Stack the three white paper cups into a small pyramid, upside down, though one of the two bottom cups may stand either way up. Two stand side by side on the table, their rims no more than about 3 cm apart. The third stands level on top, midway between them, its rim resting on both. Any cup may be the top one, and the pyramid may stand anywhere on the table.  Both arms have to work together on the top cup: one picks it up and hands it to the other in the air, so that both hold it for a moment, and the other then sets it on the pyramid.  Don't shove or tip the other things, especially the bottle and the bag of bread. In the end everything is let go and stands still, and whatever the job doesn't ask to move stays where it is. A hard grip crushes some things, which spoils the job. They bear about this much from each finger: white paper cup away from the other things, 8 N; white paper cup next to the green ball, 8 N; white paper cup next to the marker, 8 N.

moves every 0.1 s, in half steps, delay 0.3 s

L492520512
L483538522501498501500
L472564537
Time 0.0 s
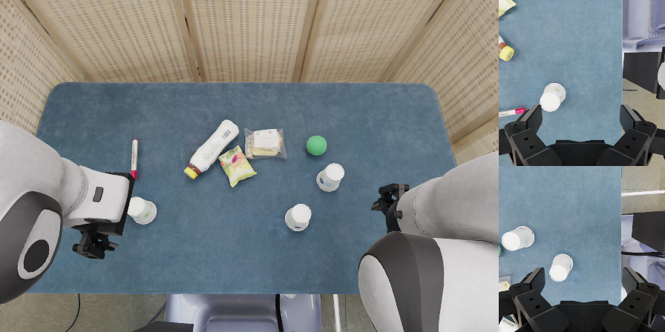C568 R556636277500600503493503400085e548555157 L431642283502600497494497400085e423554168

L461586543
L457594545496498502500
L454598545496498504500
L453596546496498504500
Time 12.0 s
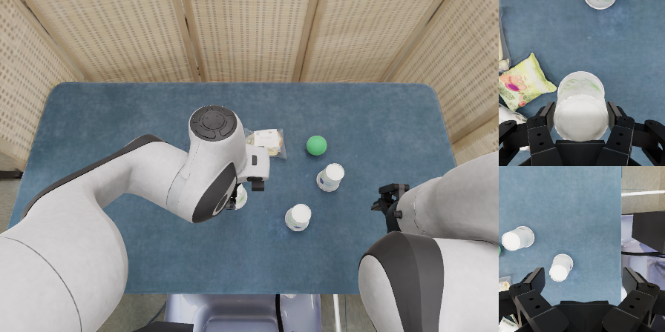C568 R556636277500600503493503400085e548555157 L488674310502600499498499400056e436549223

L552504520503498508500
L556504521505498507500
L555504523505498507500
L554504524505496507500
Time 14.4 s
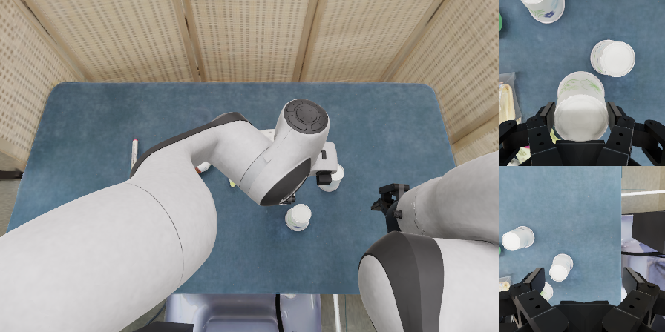C568 R556636277500600503493503400085e548555157 L518677313500600499499499400056e447557237

hold
hold
hold
hold
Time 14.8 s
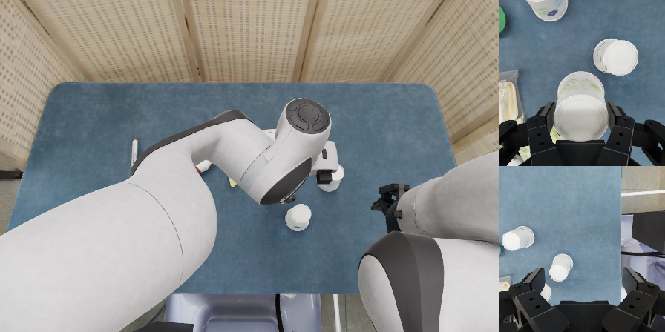C568 R556636277500600503493503400085e548555157 L518676314499600500499500400056e446557237

hold
hold
L500520500
L501538501
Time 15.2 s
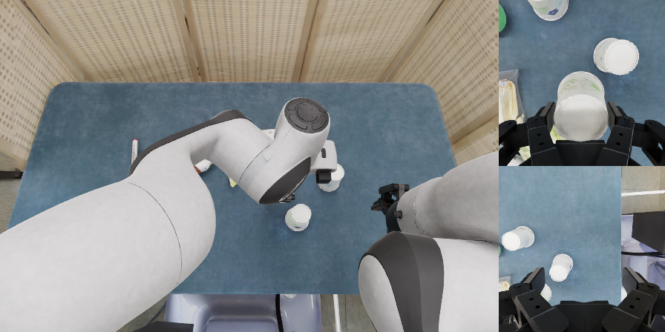C568 R556636277500600503493503400085e548555157 L518676314499600500500500400056e447558238

L501564501
L504578504
L506574505
L503568506
L500554506
L499544507
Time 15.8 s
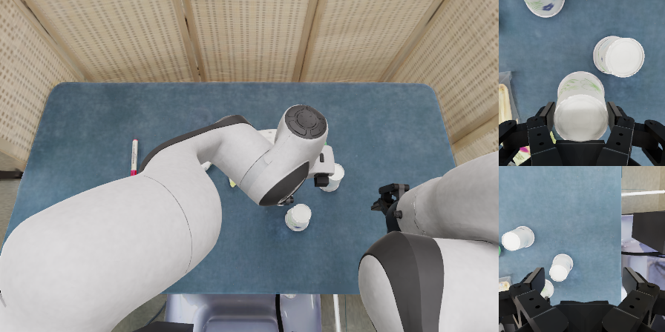C568 R556636277500600503493503400085e548555157 L518685314499600498499498400056e448560242

L499534507
L499524507
L499522507
L499520507
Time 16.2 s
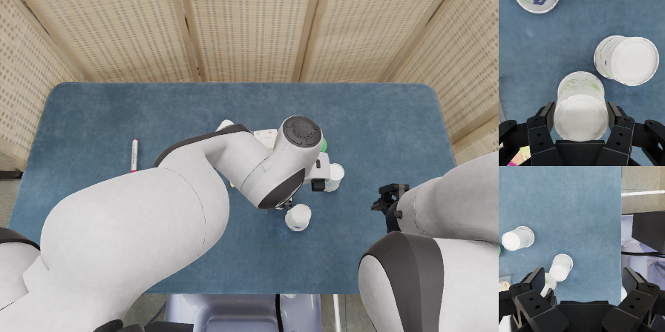C568 R556636277500600503493503400085e548555157 L518692314499600498499498400056e450563245

L500522506
L500524506
L499522504
L499518504
